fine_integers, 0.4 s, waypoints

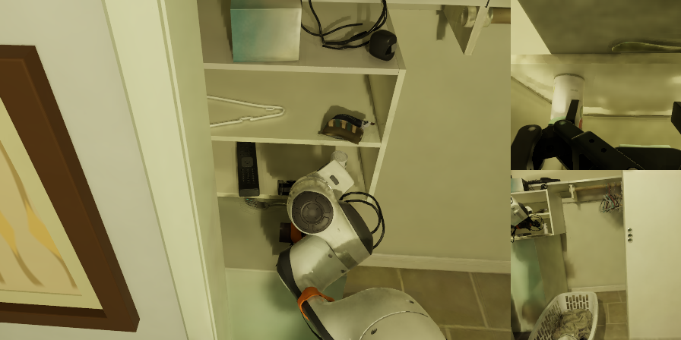R 584 -490 874, 51 -61 -61, 77 64 1, 88. Camera 116 116 1643, 54 -49 -69, -69 -73 -1
58372,-49049,87375,9695,20480,-4725,8780

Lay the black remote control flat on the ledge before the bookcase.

68796,-40395,88288,7961,21680,-3617,8780
